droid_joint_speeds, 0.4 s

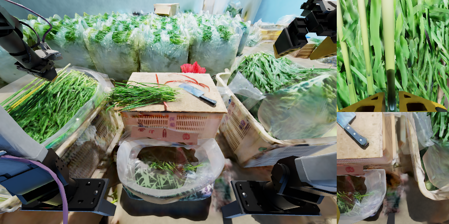R joints -14 76 98 -84 -7 -12, 270 -346 695, 47 1 -88, -1 -100 -2, 93. L joints 31 108 100 -63 4 40, 373 512 555, 31 11 -94, -14 -98 -16, 7. Camera -78 6 801, 72 0 -69, 1 -100 1

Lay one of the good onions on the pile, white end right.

[0.00, 0.00, 0.00, 0.00, 0.00, 0.00, 0.00, 0.00, 0.00, 0.01, 0.00, 0.00, 0.01, 0.95]
